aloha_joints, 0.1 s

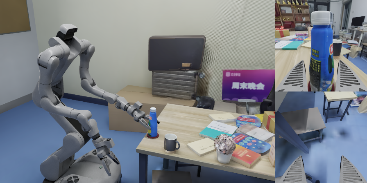R joints -67 -1 1 -102 -1 -55 0, 437 -249 -106, 50 -3 -87, -1 -100 2, 119. L joints 62 0 9 -90 5 6 -8, 619 70 90, 91 -28 -30, -30 -95 0, 107. Base. Camera 1028 -1460 930, -31 89 -34, 94 33 0
[1.085, -0.007, 0.159, -1.576, 0.083, 0.099, -0.138, 0.89, -1.175, -0.011, 0.019, -1.781, -0.010, -0.958, 0.004, 0.99, 0.000, 0.000, 0.000]

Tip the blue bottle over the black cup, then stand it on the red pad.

[1.085, -0.007, 0.159, -1.576, 0.083, 0.101, -0.138, 0.90, -1.175, -0.011, 0.019, -1.781, -0.010, -0.958, 0.004, 0.99, 0.000, 0.000, 0.000]
